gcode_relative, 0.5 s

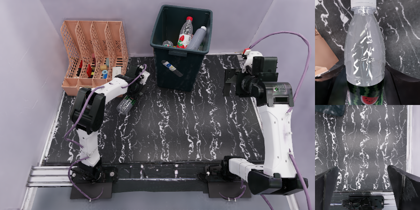R 266 -299 322, 72 1 -70, 1 -100 0, 88. L 418 146 50, 48 -9 -87, -49 -85 -18, 54. Camera -178 13 947, 51 0 -86, 0 -100 0

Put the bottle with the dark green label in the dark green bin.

T1 G91 G1 X-0.2 Y-0.1 Z-0.3 A0.2 B0.3 C0.2 S88.2
T2 G91 G1 X24.4 Y4.0 Z177.0 A-17.5 B-16.4 C15.6 S13.1
